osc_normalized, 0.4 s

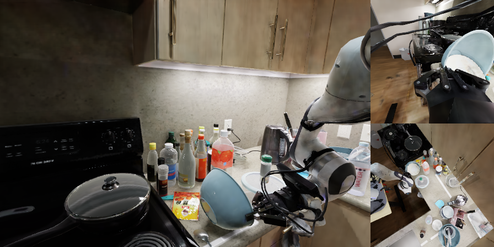R 519 92 111, 21 94 -26, 98 -19 8, 5. Camera 172 475 490, 89 -42 -20, -42 -91 2

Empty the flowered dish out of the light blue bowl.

[0.007, -0.053, 0.005, 0.142, 0.009, 0.005, 0.99]
